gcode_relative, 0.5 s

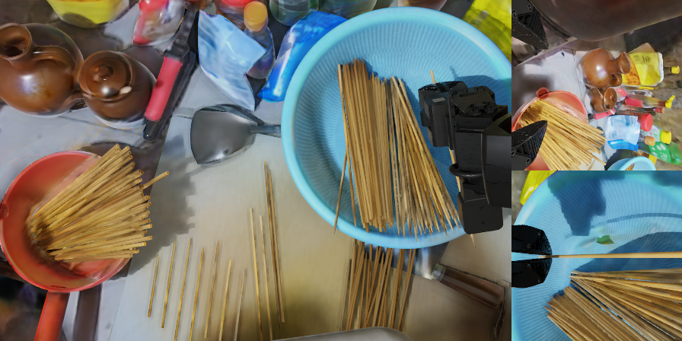R 538 -181 140, 57 4 -82, -27 95 -13, 3. L 265 451 210, 74 -29 -60, -36 -93 1, 92. Camera 152 30 1093, 24 3 -97, 12 -99 0

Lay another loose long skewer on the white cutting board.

T1 G91 G1 X-27.7 Y34.4 Z-1.8 A1.1 B0.0 C-0.4 S0.0
